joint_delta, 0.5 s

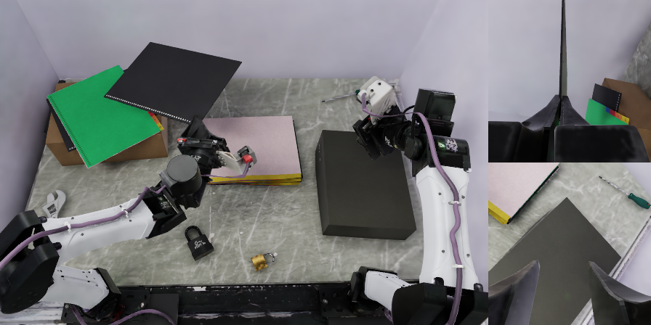R joints -10 66 74 -49 -27 -45, 313 -302 290, 74 35 -58, 59 -74 32, 51. L joints -53 77 42 37 -38 78, 336 79 297, 97 -26 3, -3 -24 -97, 2. Camera -186 5 971, 52 -3 -85, -2 -100 2

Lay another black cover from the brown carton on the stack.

R500603601397440607501 L433463399579609449498
